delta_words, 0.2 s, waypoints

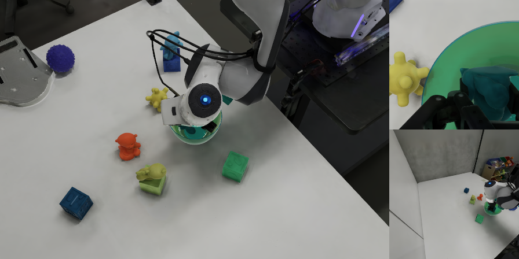R -11 999 639, -9 88 46, 79 34 -51, 43. Camera 1042, 0 86 51, 100 0 0

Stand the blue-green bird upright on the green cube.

R right 8 up 64 tipaway 0 close 39
